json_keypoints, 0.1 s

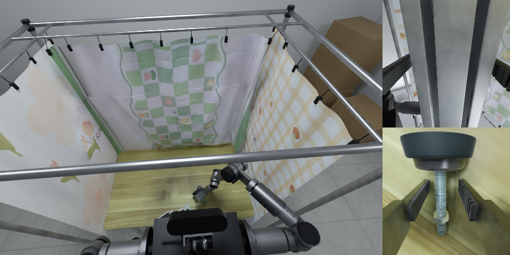R 332 -48 20, 12 25 -96, 56 -82 -14, 35. L 183 19 209, 49 -87 -1, 87 49 0, 83. Camera -45 10 1294, 62 -3 -79, -8 -100 -2
{"right": {"points": [318.0, -78.1, 135.4, 316.6, -26.2, 23.8, 347.2, -70.7, 16.0]}, "left": {"points": [123.3, 123.0, 210.2, 227.3, 44.1, 209.5, 137.9, -6.7, 209.3]}}

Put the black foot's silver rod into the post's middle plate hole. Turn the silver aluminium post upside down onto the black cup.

{"right": {"points": [318.3, -78.3, 135.2, 318.8, -29.4, 23.1, 345.2, -67.8, 16.3]}, "left": {"points": [122.7, 122.6, 210.8, 224.1, 42.5, 209.9, 140.9, -5.4, 210.3]}}
